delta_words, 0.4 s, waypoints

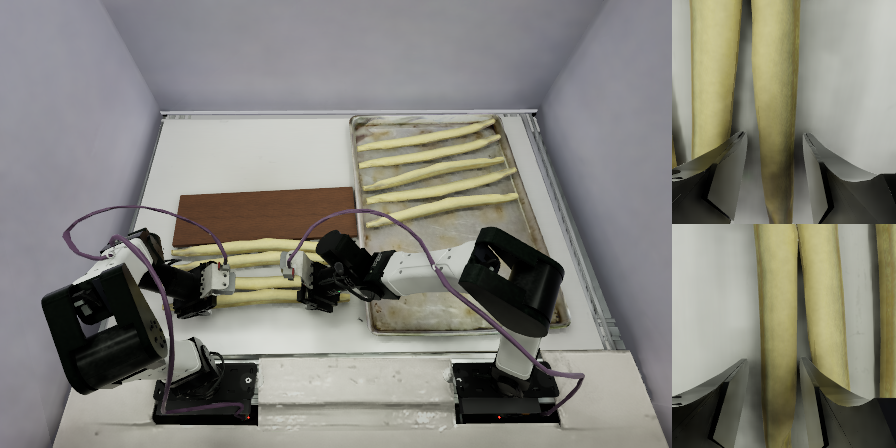R -59 833 288, -76 65 0, 2 2 100, 42. L -282 838 279, 54 84 6, 14 -2 -99, 46. Camera 859, 1 87 50, 100 -1 0

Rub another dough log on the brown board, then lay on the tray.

R up 1 away 1 tipaway 1 tipleft 1 close 30 L right 1 up 1 tipaway 0 close 35
